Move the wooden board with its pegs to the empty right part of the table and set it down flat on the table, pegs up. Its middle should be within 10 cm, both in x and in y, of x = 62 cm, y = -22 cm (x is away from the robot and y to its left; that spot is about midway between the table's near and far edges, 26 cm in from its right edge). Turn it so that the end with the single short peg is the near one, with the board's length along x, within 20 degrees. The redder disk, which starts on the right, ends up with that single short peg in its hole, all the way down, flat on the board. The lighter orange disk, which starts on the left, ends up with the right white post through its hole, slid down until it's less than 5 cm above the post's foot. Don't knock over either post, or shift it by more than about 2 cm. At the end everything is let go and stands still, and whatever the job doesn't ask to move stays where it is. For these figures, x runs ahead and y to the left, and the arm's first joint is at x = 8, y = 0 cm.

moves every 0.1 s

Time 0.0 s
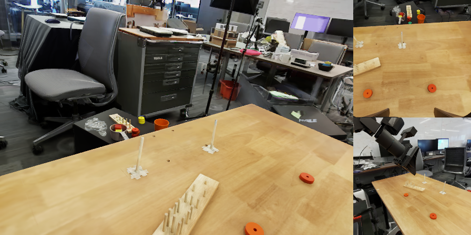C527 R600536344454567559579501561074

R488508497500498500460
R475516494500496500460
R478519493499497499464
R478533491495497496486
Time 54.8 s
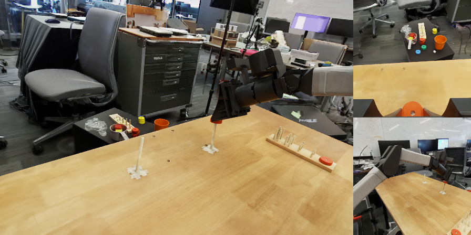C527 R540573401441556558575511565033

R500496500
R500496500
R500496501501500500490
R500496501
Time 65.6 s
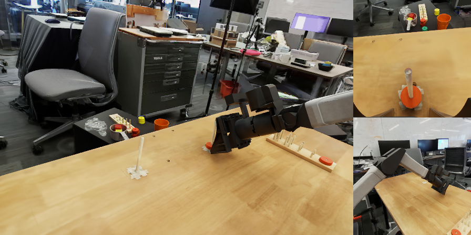C527 R546595392444562555575511565058

R522440482505501504500
R524434480505501504500
R524435480505500504500
R523440481505500504500
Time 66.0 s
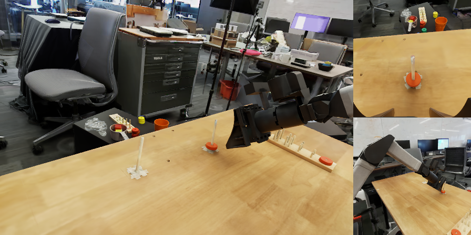C527 R553582383443561555575511565058

R516456489504500504500
R509470497503501503500
R505480501503500502500
R504483502
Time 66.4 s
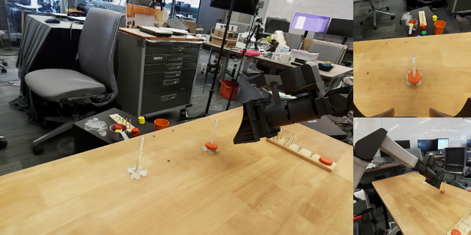C527 R556578381442560556575511565058

R504481503503501502500
R503479504503501502500
R502480503503500502500
R501484502
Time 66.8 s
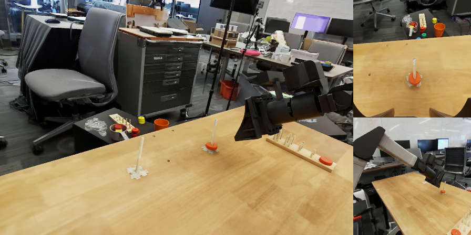C527 R555574381442558557575511566058

R501491501
hold
R501502501
R501502501
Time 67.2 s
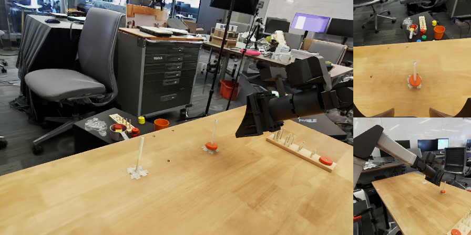C527 R556572381441557557575511566058

R501502501
hold
hold
hold
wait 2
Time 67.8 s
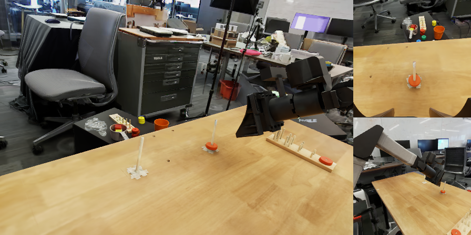C527 R556572381441557557575511566058

hold
hold
hold
hold
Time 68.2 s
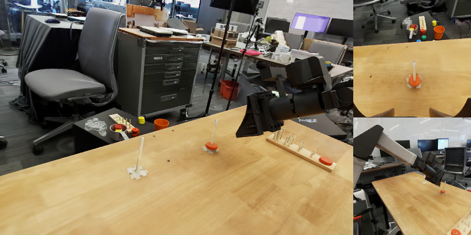C527 R556572381441557557574511566058

hold
hold
hold
hold
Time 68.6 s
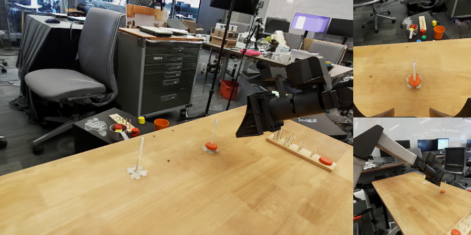C527 R556572381441557557574511566058

done
